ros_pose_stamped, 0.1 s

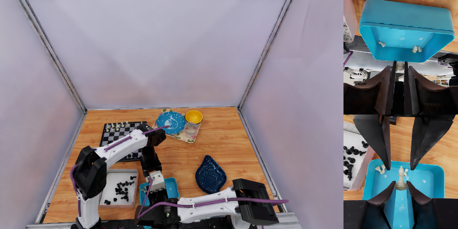R 135 33 117, 84 22 -49, 26 -96 2, 18. L 177 46 129, -33 -7 -94, 27 -96 -2, 32. Camera -108 -16 886, 67 -4 -74, -4 -100 1
right_pose: {position: {x: 0.1350, y: 0.0334, z: 0.1166}, orientation: {x: -0.854, y: -0.120, z: -0.503, w: 0.059}}
right_gripper: {position: 0.0184}
left_pose: {position: {x: 0.1769, y: 0.0457, z: 0.1289}, orientation: {x: 0.975, y: 0.138, z: -0.172, w: 0.012}}
left_gripper: {position: 0.0319}

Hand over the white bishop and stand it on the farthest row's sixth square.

right_pose: {position: {x: 0.1351, y: 0.0334, z: 0.1167}, orientation: {x: -0.854, y: -0.120, z: -0.502, w: 0.059}}
right_gripper: {position: 0.0121}
left_pose: {position: {x: 0.1695, y: 0.0413, z: 0.1239}, orientation: {x: 0.975, y: 0.137, z: -0.171, w: 0.021}}
left_gripper: {position: 0.0318}
